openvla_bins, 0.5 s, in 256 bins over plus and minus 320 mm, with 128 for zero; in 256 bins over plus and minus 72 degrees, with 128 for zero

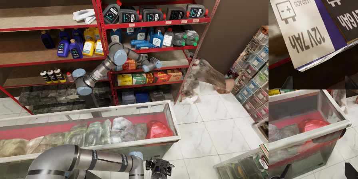R 151 447 889, 15 -6 99, 97 18 -14, 88. L 145 -383 1665, -33 -45 83, -90 -12 -42, 88. Camera 1141, 0 -61 -79

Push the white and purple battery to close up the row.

128 128 128 128 128 128 255 102 158 89 124 147 115 255
